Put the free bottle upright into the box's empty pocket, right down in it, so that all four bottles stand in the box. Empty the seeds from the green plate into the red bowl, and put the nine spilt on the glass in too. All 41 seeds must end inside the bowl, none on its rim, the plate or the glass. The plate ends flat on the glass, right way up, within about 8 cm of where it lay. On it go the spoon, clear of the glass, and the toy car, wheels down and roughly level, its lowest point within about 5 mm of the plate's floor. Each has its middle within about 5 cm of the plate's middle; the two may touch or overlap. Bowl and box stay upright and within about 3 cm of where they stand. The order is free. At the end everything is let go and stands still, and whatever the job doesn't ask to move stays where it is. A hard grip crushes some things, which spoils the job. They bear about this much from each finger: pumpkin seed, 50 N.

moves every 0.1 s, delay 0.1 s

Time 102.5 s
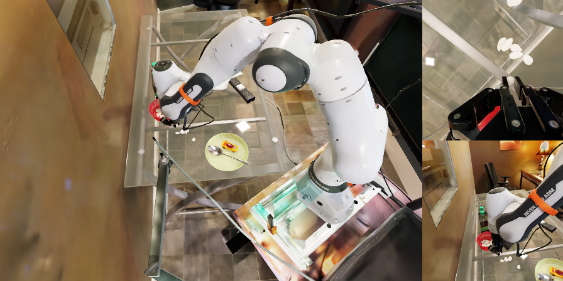C558 R459726412499600500431500427012e544591368

R501503498499500500488
R501503498499500500488
R501503498500499500488
R501503498
R501503498
R501503498
R501503498
R501500498
R501497498
R501489498
R501481498
R501470498
R502458499
R503459499
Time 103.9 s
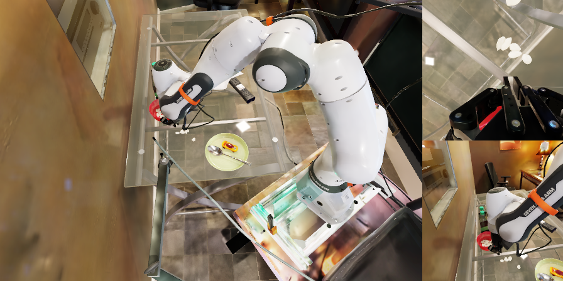C558 R458724412498600501431499427012e545590368

R506466498
R508475496
R510483496498500497490
R510486495498500497490
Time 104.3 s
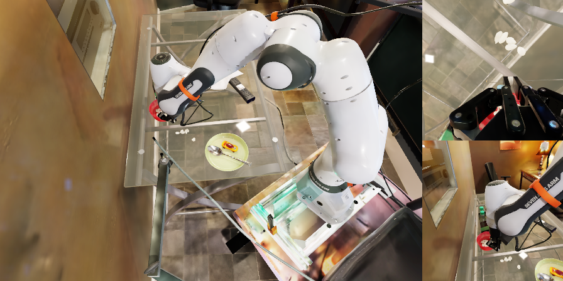C558 R457719413497600501431499427012e546587367

R509486496
R507486497
R505488498
R504493498
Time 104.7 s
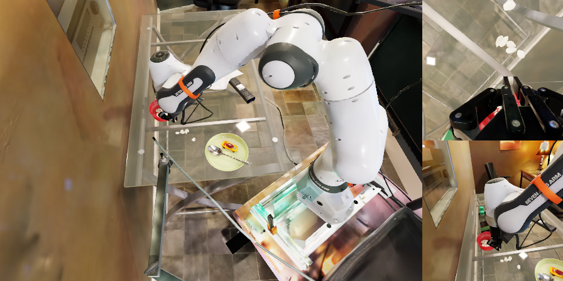C558 R459716412499600500431500427012e547586367

R504498498
R503502499
R502503500
R500502501
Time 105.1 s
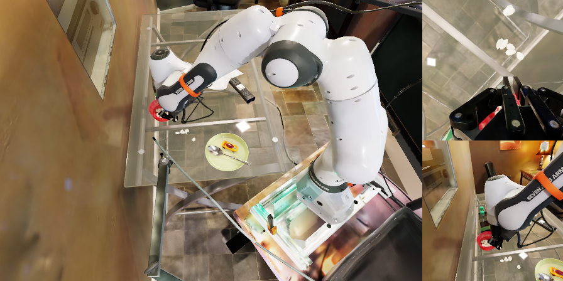C558 R460715411500600499431500427012e548585366

R498501502
R498501502
R498501502
R498501502
R498501502
R497501501
R497501501
R497501501
R498501500
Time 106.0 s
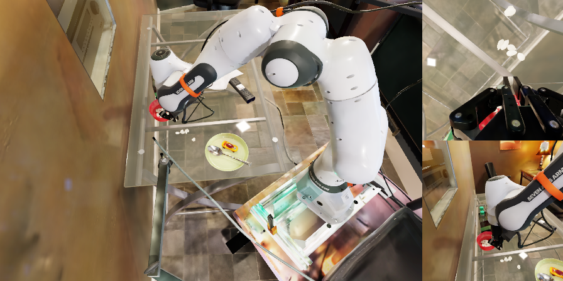C558 R460715412500600500431500427012e548585366

hold
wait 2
R498496501500498500490
R497490502500497500490
R489484511500492500490
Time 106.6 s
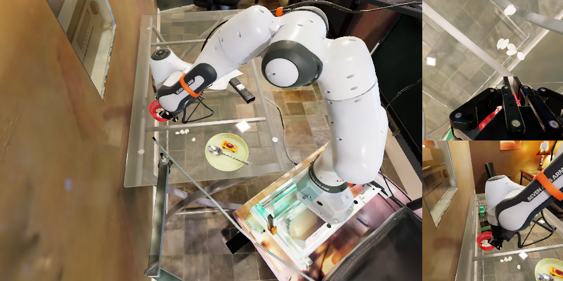C558 R460715412500600500432500426012e548585366

R481478519500488500490
R474482528500486499490
R469491534499486498490
R468501534499487498490
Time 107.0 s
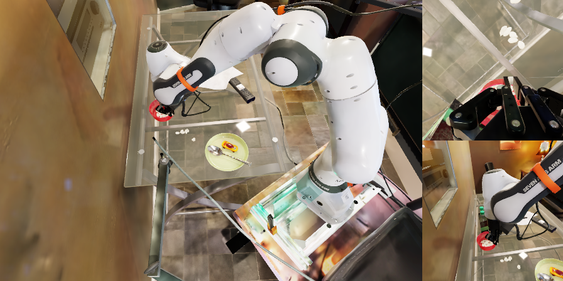C558 R454708417497600500442499419012e547587368

R471516531500489498490
R475526526500491497490
R482524517500494497490
R487522512500495497490
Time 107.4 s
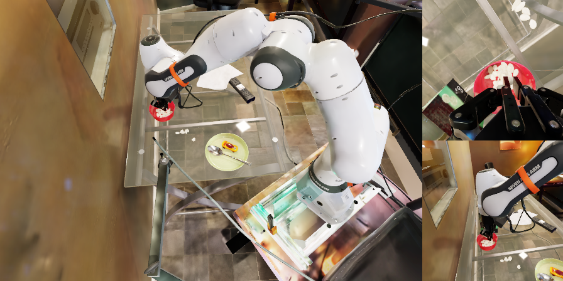C558 R448711424497600500449498414012e544594372

R491519509500496497490
R495512508501497497490
R498506507501499497490
R499502506501499497515
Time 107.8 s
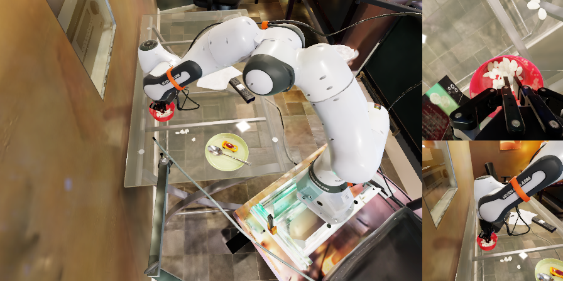C558 R445717426497600499452498412012e541600374

R500500505501499497515
R501499504501499497515
R502500504501499497507
R501501504
